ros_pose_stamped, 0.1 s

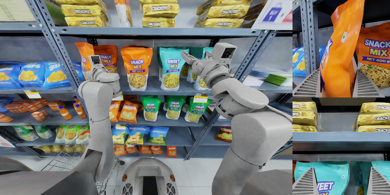R 392 -237 259, 96 -2 29, -1 -100 0, 119. L 432 374 158, 76 65 -4, 65 -76 -2, 78. Base. Camera -110 23 299, 84 0 -54, 0 -100 0
right_pose: {position: {x: 0.3923, y: -0.2372, z: 0.2595}, orientation: {x: 0.597, y: -0.006, z: 0.802, w: 0.005}}
right_gripper: {position: 0.1187}
left_pose: {position: {x: 0.4324, y: 0.3742, z: 0.1579}, orientation: {x: -0.679, y: -0.243, z: -0.647, w: 0.249}}
left_gripper: {position: 0.0775}
base: {forward: 0.0000, left: 0.0000, turn_left: 0.000}

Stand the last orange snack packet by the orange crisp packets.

right_pose: {position: {x: 0.3922, y: -0.2371, z: 0.2597}, orientation: {x: 0.596, y: -0.006, z: 0.803, w: 0.004}}
right_gripper: {position: 0.1200}
left_pose: {position: {x: 0.4367, y: 0.3797, z: 0.1557}, orientation: {x: -0.677, y: -0.248, z: -0.642, w: 0.260}}
left_gripper: {position: 0.0393}
base: {forward: -0.0001, left: 0.0000, turn_left: 0.000}
